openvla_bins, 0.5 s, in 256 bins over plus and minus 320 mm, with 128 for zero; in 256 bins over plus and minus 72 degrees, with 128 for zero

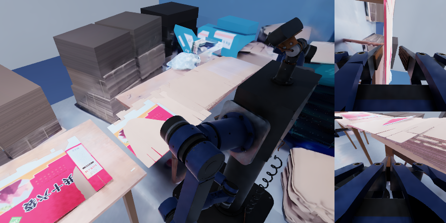R 324 43 1258, -87 39 31, -2 -65 76, 0. L 66 203 1063, -68 -42 60, -13 -74 -66, 34. Camera 887, 0 -76 -65

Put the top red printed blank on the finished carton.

128 128 128 128 128 128 0 116 124 141 131 125 131 121
